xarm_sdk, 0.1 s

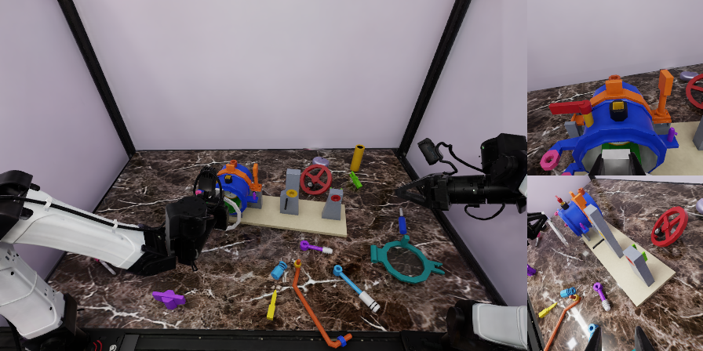R 262 -327 217, 46 76 -47, 67 -64 -38, 24. L 301 112 170, 98 -16 -15, -17 -98 -6, 19. Camera -173 -25 634, 76 3 -65, 2 -100 -2
right.set_servo_cartesian([261.6, -327.4, 217.5, -140.7, -52.8, 13.2])
right.set_gripper_position(214)
left.set_servo_cartesian([301.4, 112.1, 170.1, -157.8, -80.6, -31.9])
left.set_gripper_position(174)

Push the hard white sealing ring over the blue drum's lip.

right.set_servo_cartesian([261.4, -327.1, 217.4, -140.7, -52.8, 13.2])
right.set_gripper_position(215)
left.set_servo_cartesian([301.8, 114.2, 179.6, -184.3, -85.3, -5.1])
left.set_gripper_position(0)
